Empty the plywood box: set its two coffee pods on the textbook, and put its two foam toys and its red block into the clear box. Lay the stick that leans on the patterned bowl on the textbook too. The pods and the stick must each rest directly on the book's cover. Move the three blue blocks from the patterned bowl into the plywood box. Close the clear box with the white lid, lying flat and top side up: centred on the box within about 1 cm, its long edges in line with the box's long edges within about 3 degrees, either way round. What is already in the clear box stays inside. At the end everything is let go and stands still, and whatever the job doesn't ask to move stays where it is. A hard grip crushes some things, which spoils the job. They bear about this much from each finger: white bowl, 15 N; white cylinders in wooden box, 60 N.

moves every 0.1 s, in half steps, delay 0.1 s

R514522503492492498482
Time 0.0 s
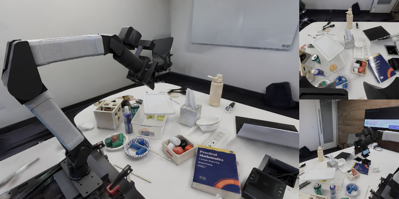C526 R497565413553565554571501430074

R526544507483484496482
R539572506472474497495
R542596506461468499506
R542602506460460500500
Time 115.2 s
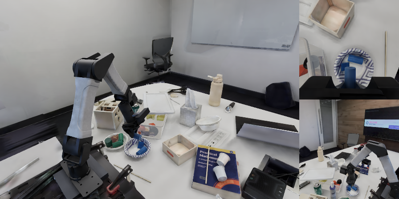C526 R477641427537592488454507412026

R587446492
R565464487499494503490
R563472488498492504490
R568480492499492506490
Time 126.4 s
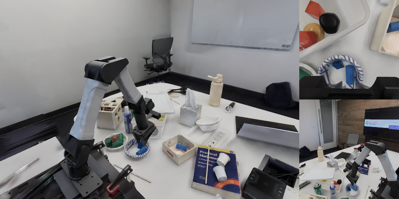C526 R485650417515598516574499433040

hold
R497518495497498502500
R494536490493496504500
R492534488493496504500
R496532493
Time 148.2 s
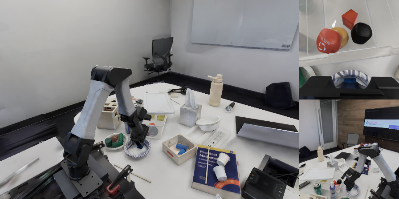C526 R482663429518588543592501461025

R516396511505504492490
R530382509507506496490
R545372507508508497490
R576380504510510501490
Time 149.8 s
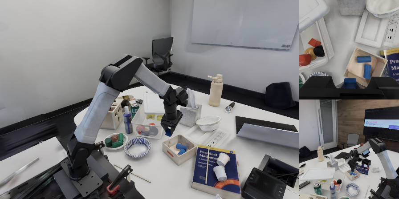C526 R523634418513593535583509446025

R526522500505496504490
R526528500503498505490
R524528497
R518518498
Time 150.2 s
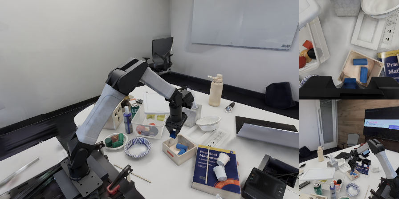C526 R528638418512593535583510446025

R510514501
R504514502
R502516503
R504520502504498502490
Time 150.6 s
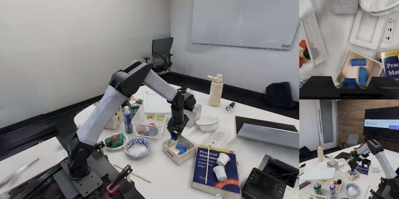C526 R530640418511593535583510445025

R502522503
R504522502
R505514504
R505508504
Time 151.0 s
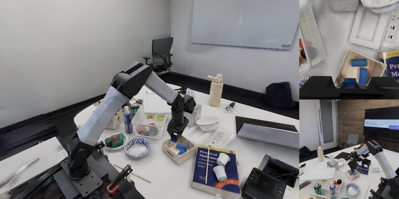C526 R529643417510593534583511446025

R504504502
R504504502
R504504502
R504504502
R503504501
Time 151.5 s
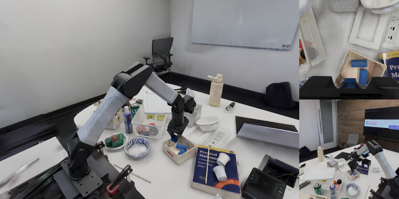C526 R530643418511593535583511446025

R500504500
hold
hold
hold
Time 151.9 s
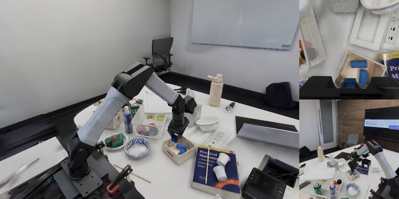C526 R530644418510593536584512446025

hold
R494526499498498504490
R489550498497496507490
R489548498497498507490
R492544498
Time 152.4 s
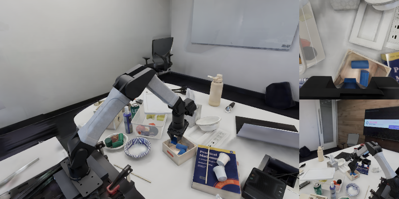C526 R529649417508593536584513447025

R501532502
R501532502500498500490
R493534497
R494530499
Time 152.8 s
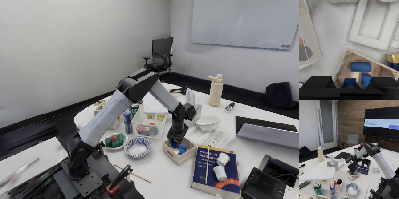C526 R529654418508593536584514447025

R502520503
R506514506
R509512506502500496490
R511512510
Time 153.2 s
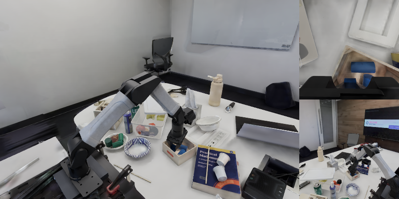C526 R528659417506593535584514448025

R510510508504500495490
R506508506
R502504503
hold
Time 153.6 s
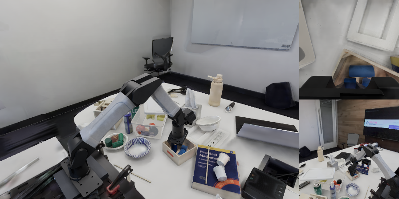C526 R530661418508593537584513448025

hold
hold
R497502499498500501516
R499502498498500501516
R499500498498500501513
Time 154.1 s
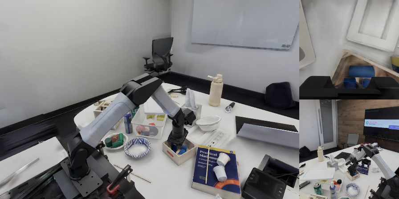C526 R530661418508593537584513448036

hold
hold
hold
hold
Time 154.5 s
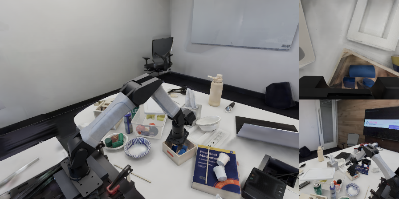C526 R530662418508593537584513448041

R513458506503500493500
R525418510504502488500
R522394505501502487500
R525370503500502486500
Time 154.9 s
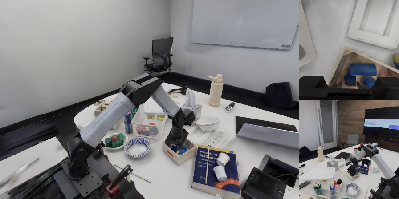C526 R528660417506593535584515448041

R526348507508512490514
R522340512512522497514
R515344531518534505505
R507350548522540512500
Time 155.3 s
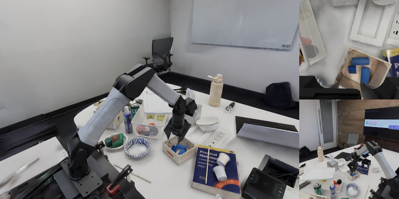C526 R528643416505594534581516443055

R499382558523538514500
R493408559520534513500
R486428556516530514500
R482434557514526515500
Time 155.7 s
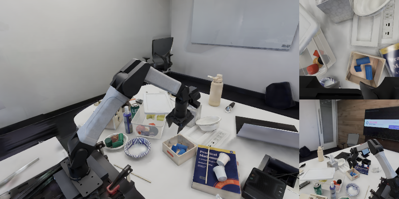C526 R528630422504592539568526431054

R477436576515528516500
R473438588517530520500
R473450584516530521500
R468466584513530525500
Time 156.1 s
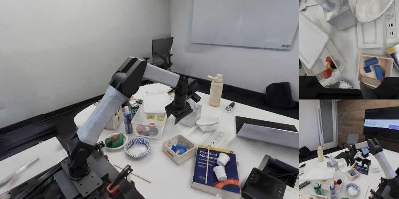C526 R527621432503590544556535425054

R466478584511530529500
R466482584511530529500
R463482590511530529500
R462480593511532529500
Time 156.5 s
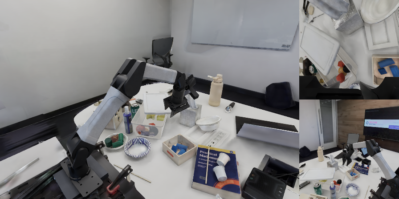C526 R523617444500587549542545421054

R466482591511530529500
R466490591509530530500
R466498591511530531500
R465504586509530530500
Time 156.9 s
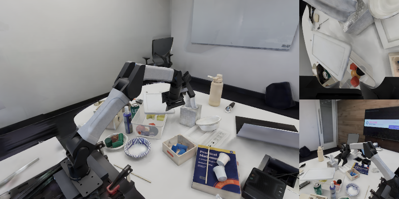C526 R520615457498584554528552419054

R468516575508526528500
R475520566507522522500
R481522552505518518500
R485518543504514514500
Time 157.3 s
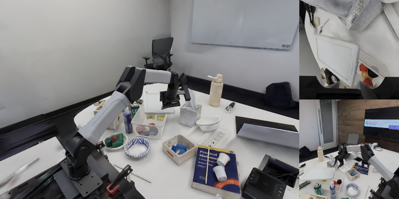C526 R516618469494582557510557419054

R487510532505510511500
R491508523504506507500
R492508517503504505500
R493514514
